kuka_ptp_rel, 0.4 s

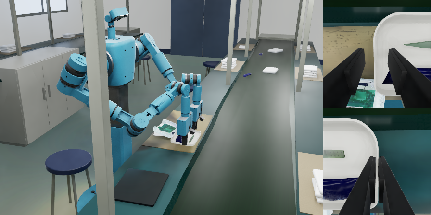R joints 148 -104 32 70 43 -110 -114, 459 -94 80, 1 0 -100, 0 -100 0, 3. L joints -130 -103 150 -82 -33 112 -70, 460 92 87, -5 -1 -100, 0 -100 1, 30. Camera 901 -1678 879, -32 88 -34, 94 34 0

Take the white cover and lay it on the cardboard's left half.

R: GRIP(0.0)
L: PTP_REL {A1 0.46, A2 -0.02, A3 0.41, A4 1.09, A5 0.33, A6 -0.97, A7 0.71}
L: GRIP(0.0)
